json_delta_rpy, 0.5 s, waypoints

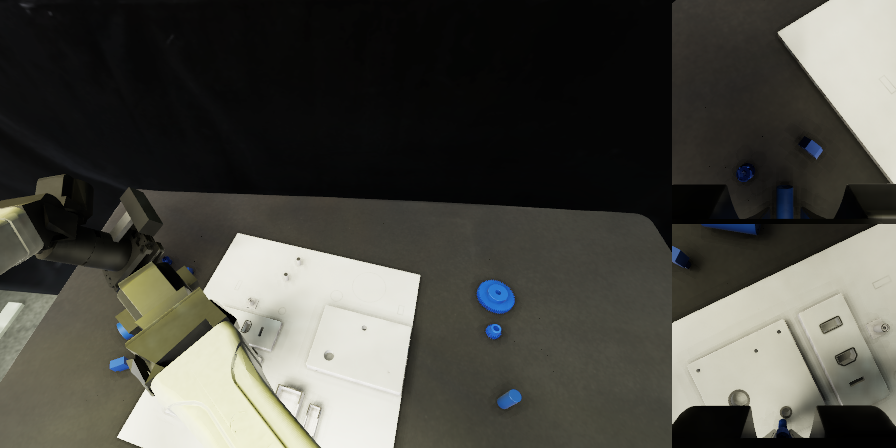R 311 149 50, 21 28 -94, 81 -59 0, 10. L 472 364 18, 36 -36 -86, -71 -71 0, 26. Camera 198 -25 569, 62 9 -78, 10 -99 -3

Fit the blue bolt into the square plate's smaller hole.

{"right": {"position": {"x": 4.5, "y": 4.6, "z": 4.2}, "rotation": {"roll": 1.2, "pitch": -1.4, "yaw": 0.0}, "grip": 0.00}, "left": {"position": {"x": -0.1, "y": 0.0, "z": -0.2}}}
